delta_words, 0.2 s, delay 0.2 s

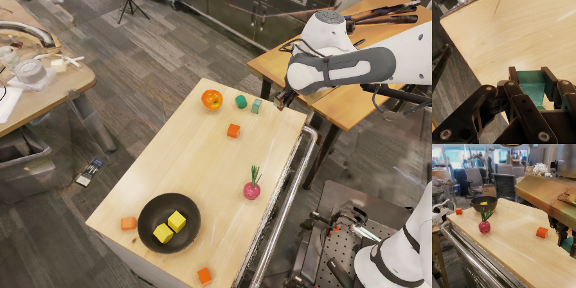R 230 714 676, -10 99 11, -77 -1 -63, 32. Camera 815, 0 81 58, 100 0 0

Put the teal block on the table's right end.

R left 7 down 65 away 26 tipaway 1 ccw 1 close 32
